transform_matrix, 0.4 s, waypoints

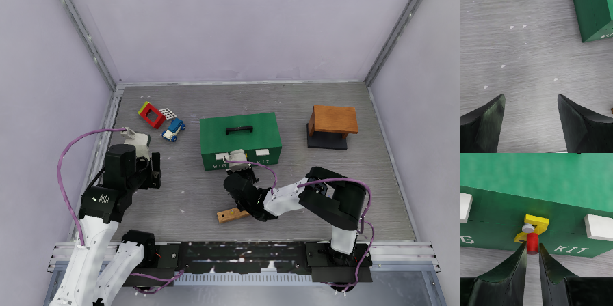R 298 -14 86, 98 4 -21, 10 -96 28, 13. L 208 275 212, 76 -6 -65, -9 -100 -1, 56. Camera -159 17 955, 50 2 -87, 0 -100 -2
right matrix: 0.191 0.099 0.977 0.298 0.291 -0.956 0.040 -0.014 0.938 0.276 -0.211 0.086; gripper: 0.013
left matrix: 0.644 -0.088 0.760 0.208 -0.061 -0.996 -0.063 0.275 0.763 -0.006 -0.647 0.212; gripper: 0.056

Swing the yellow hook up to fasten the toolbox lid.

right matrix: 0.164 0.086 0.983 0.300 0.494 -0.870 -0.006 -0.009 0.854 0.486 -0.186 0.087; gripper: 0.000
left matrix: 0.645 -0.088 0.759 0.208 -0.061 -0.996 -0.064 0.275 0.761 -0.005 -0.648 0.212
